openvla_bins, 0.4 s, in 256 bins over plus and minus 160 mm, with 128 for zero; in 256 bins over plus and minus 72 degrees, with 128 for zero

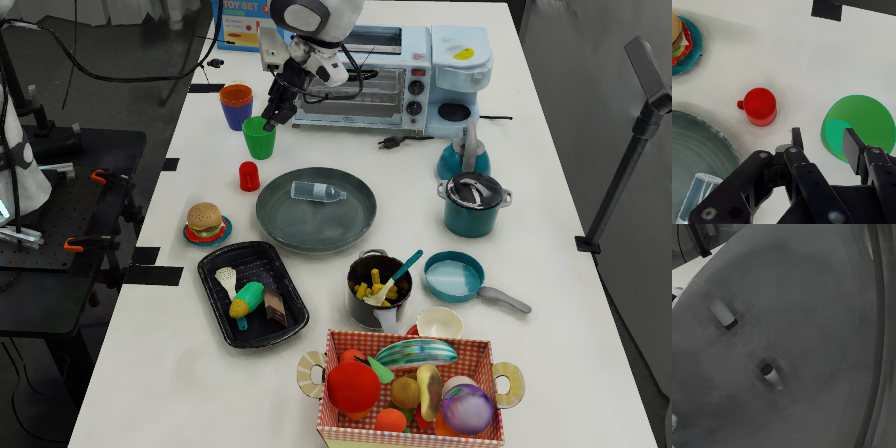R -146 -222 1475, -51 65 56, -16 -72 68, 39. Camera 975, 1 -73 -68

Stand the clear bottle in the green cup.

183 178 102 124 147 136 149
